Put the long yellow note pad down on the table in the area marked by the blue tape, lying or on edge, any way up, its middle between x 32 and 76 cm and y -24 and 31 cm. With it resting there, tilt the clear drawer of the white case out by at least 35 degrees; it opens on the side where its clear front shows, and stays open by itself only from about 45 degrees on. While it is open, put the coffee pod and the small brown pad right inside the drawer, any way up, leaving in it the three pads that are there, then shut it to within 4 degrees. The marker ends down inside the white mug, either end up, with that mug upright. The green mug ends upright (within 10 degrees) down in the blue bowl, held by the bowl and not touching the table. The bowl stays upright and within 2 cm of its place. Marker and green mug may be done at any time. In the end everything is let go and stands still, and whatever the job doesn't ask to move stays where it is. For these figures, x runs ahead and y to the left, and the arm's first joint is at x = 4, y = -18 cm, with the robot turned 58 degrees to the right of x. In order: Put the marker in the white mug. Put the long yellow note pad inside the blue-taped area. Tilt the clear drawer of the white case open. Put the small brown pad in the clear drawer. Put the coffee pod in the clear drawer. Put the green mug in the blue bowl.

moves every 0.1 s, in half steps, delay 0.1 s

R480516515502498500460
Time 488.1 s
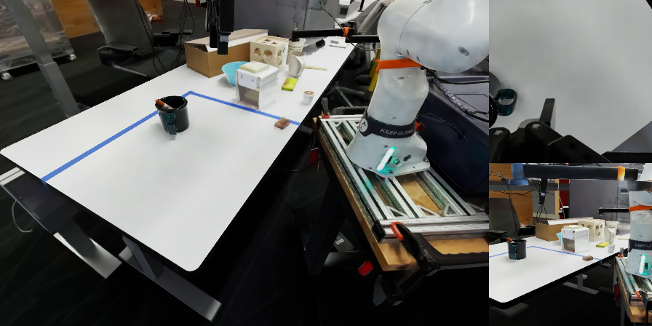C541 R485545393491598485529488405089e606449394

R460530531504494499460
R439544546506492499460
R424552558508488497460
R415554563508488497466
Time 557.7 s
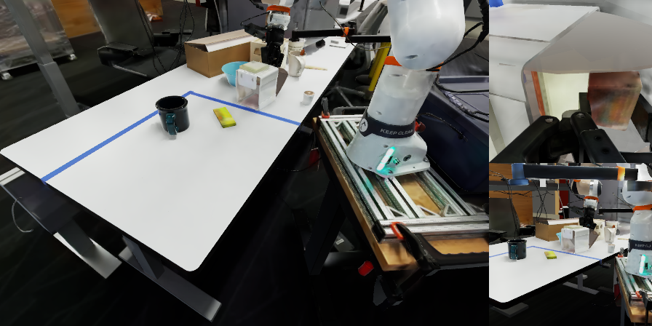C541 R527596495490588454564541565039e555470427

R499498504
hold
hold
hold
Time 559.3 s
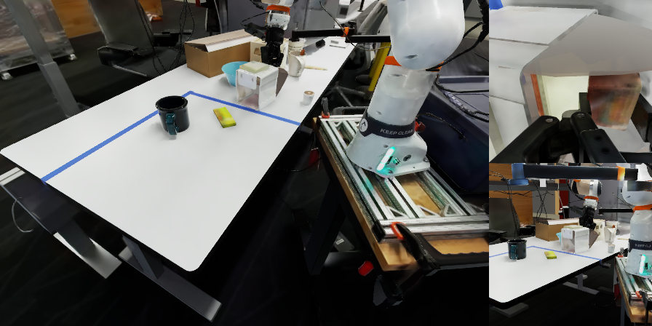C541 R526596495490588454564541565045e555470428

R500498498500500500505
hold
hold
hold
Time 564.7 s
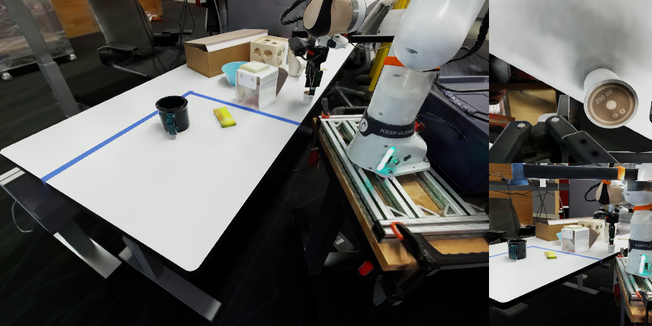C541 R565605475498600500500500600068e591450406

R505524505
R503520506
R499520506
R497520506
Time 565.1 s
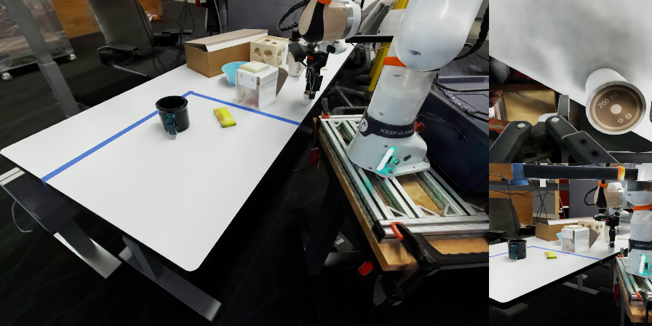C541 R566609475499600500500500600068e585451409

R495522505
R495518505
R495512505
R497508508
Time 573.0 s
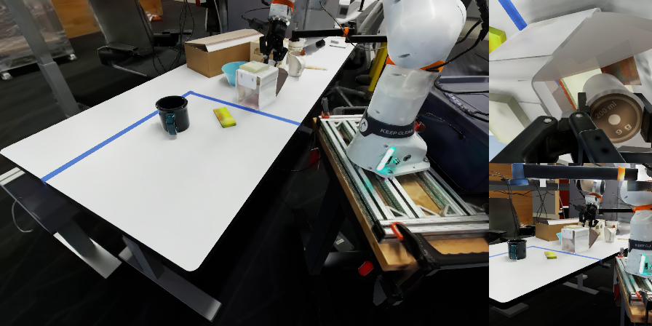C541 R525589497480579442581547536040e555475434

R500530484508496503490e484496482
R500528486508494503490e484498482
R502530486508494503490
R506530489508494503490
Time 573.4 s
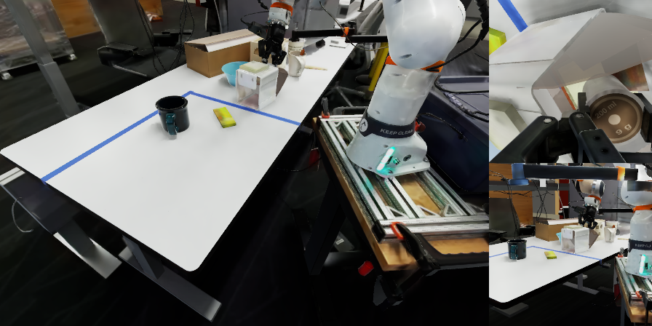C541 R524592495480579442580547536040e554476434

R507524493508496503490
R511518495508496501490
R510514499510496501490
R510512499510496501490
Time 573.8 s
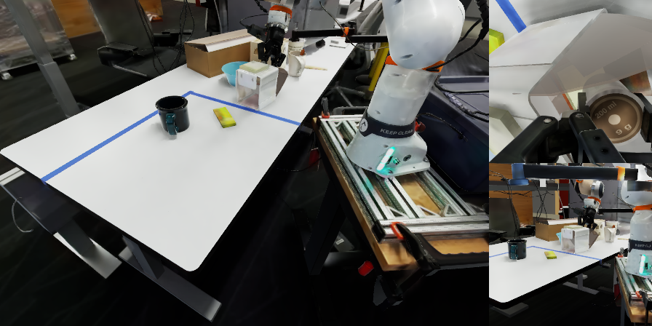C541 R524593495480579442580547536040e553476434

R508512499508496501490
R508510497508496503490
R507508495506496503490
R504504497
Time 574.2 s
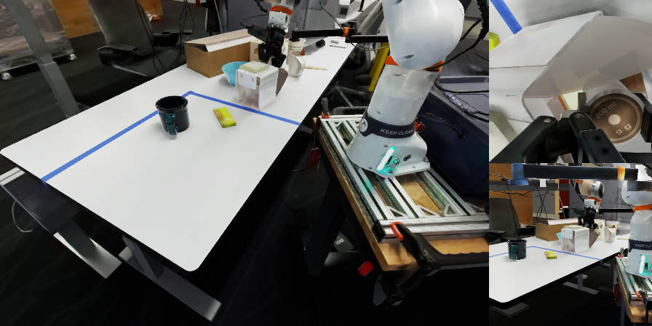C541 R524594495480580443580547538040e553476433

R503500496
R501498496
R501498496
R499498496
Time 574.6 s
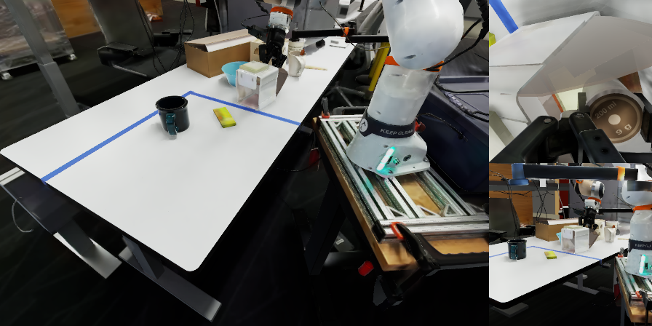C541 R525595495480581444579547540040e553475432

R498498498
hold
hold
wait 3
R498498500500500500514
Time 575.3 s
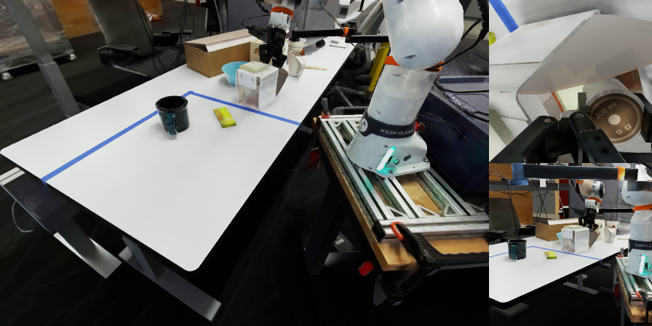C541 R525595494480581444579547540040e553475432

R498498500500500500511
R498498500500500500511
R500500500500500500505
hold
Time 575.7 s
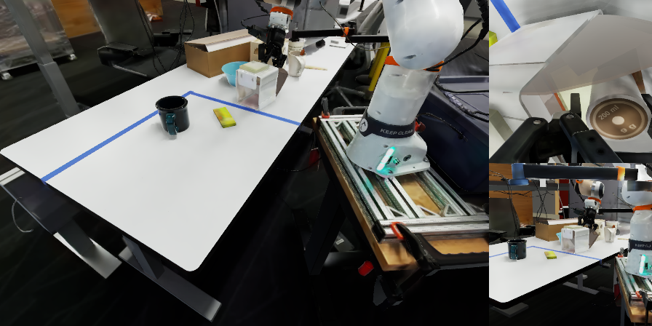C541 R524595494480581444579547540052e553475432

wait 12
R505482511
R509466523
R518436545
R526410564500498498500
R540418580510474501500
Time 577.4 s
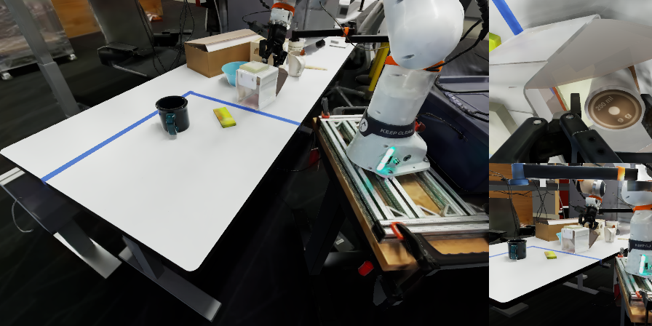C541 R526589499478581446578548540051e555474433

R548440591520454505500
R542474576527434506500
R533500557528422504500
R520520543530416502500
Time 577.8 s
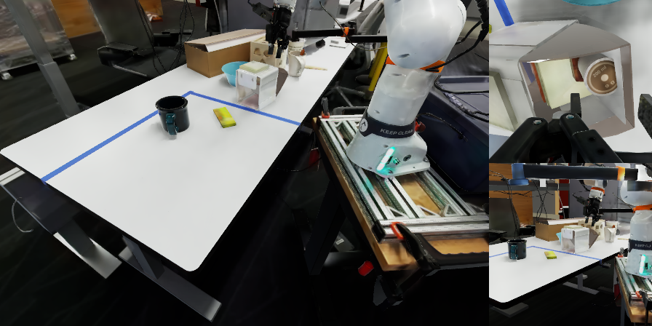C541 R532581510484586452566545560051e557473434

R509528536530414500500
R504530529528412500500
R505530523526412501500
R508530519524412501500
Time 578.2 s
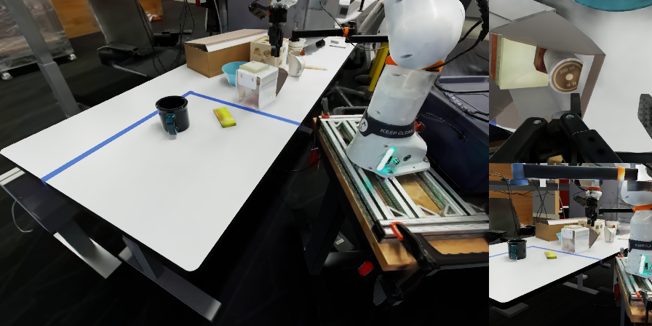C541 R533585517501594466529533590051e555473432

R510528515522410501500
R511522512518414500500
R509518507516418500500
R509514505512432500500
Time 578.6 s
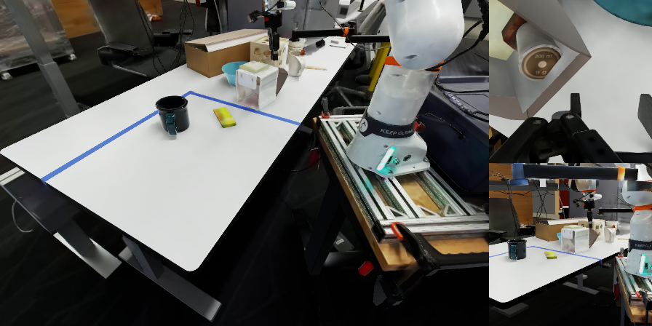C541 R533589521511597480488521597051e554472429

R510510501508444497500
R508506497504462497500
R508502497501476496500
R506500497501486496500
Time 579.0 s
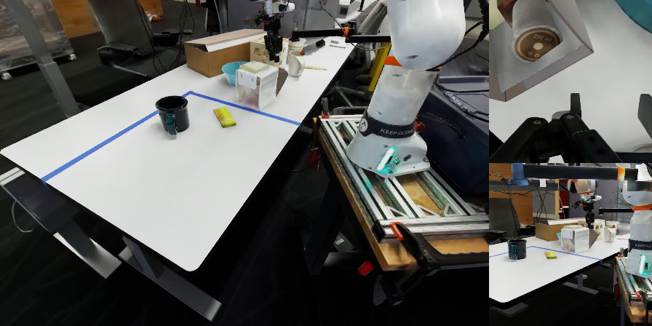C541 R533590521514598486468518593051e554471427

R506498497501492496500
R506500497501494496500
R506500497499494496500
R504500497499494496500
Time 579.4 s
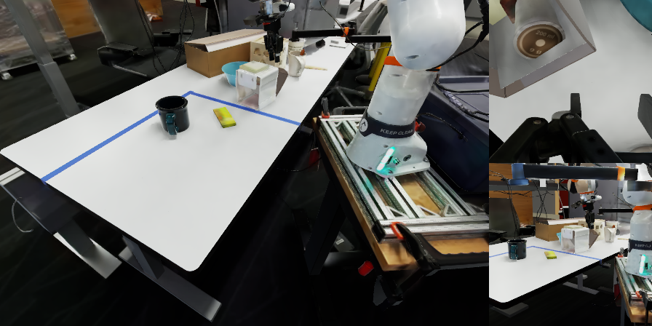C541 R534590521515598487466518592051e554470427

hold
hold
hold
hold
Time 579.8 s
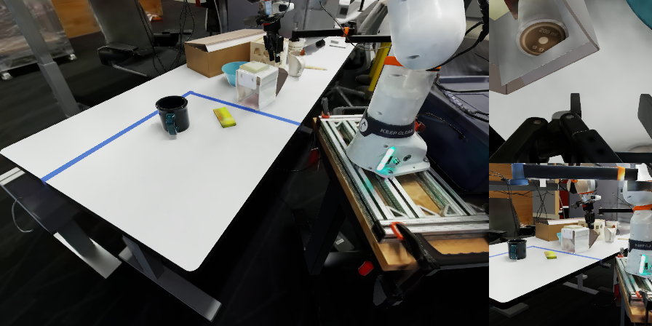C541 R534590521517598487464518592051e554470427

hold
R504530501
R506560503
R503560504
R497574508
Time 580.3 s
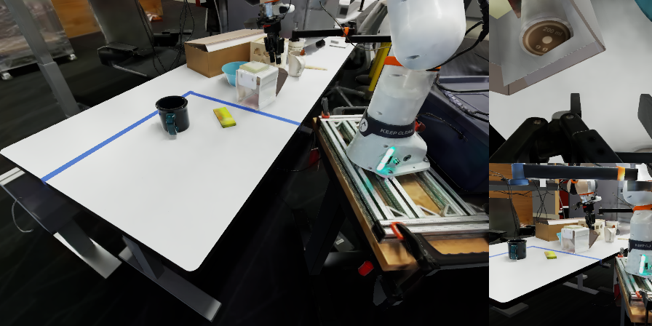C541 R535593520518597486464519591051e553471427

R489580509
R481552504501502506500
R478524499501504506500
R474496497503504506500
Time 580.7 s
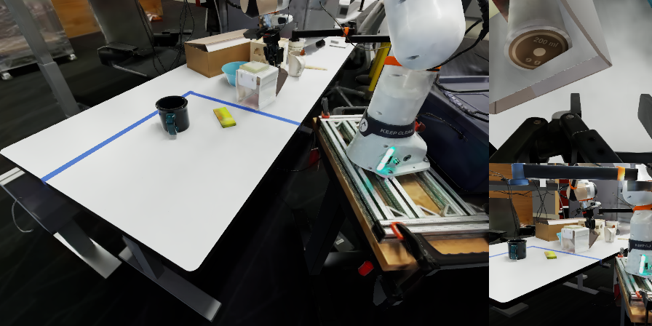C541 R535601519520597486464520591051e551474429

R473480492503504506500
R469472488503504506500
R472466480501506506500
R472462470501508504500
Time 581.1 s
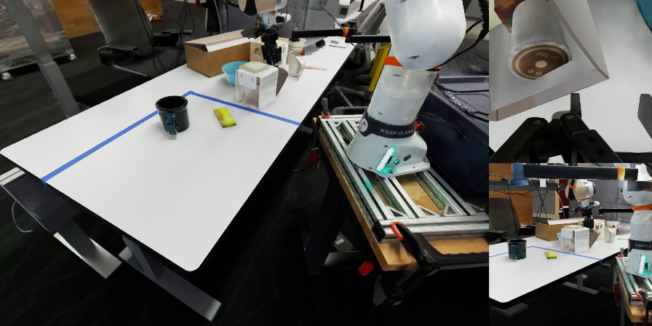C541 R531598518518598487462519590051e551473427

R471456462500508502500
R475462460500508502500
R480470465500508500500
R490478470500508498500
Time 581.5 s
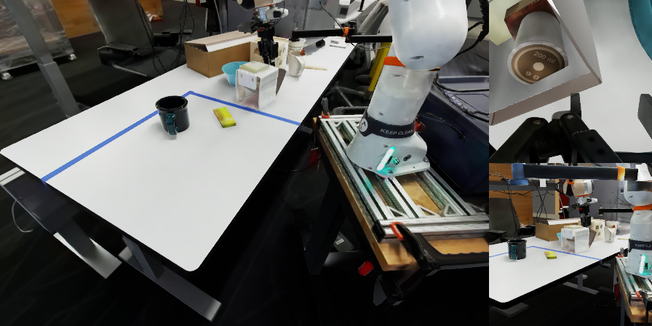C541 R527593514516598488461517591051e553469424

R495482475498508498500
R495484479498508498500
R494484481498508498500
R496486483500508498500
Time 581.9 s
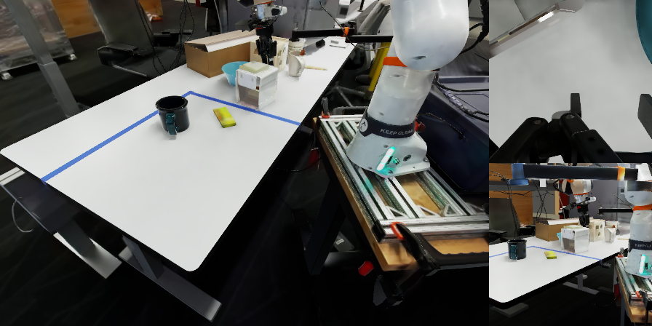C541 R525592511516598488462518591051e553468422

R498488486500508498500
R501490490500508498500
R503492492500506498500
R503494494500506498500
